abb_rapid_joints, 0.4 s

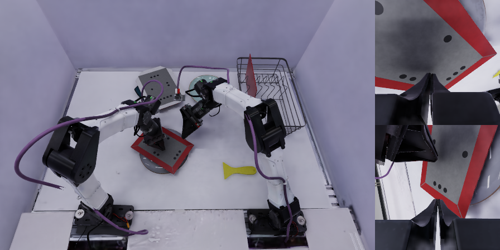R joints 31 133 109 -62 -58 -24, 295 34 91, -41 74 -53, 64 -18 -75, 0. L joints -26 98 62 -41 13 -42, 259 119 52, 9 -29 -95, 24 -92 30, 0. Camera -129 14 855, 52 1 -85, 3 -100 1
T_ROB_R: MoveAbsJ [30.7,133.3,108.6,-61.6,-58.1,-24.0], vmax, fine, tool0;
T_ROB_R: g_MoveTo 0.0;
T_ROB_L: MoveAbsJ [-25.8,98.2,61.9,-41.4,13.0,-41.6], vmax, fine, tool0;
T_ROB_L: g_MoveTo 0.0;

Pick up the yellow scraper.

T_ROB_R: MoveAbsJ [29.5,120.5,96.1,-66.0,-47.0,-36.5], vmax, fine, tool0;
T_ROB_L: MoveAbsJ [-27.0,89.1,62.3,-41.9,10.3,-47.1], vmax, fine, tool0;
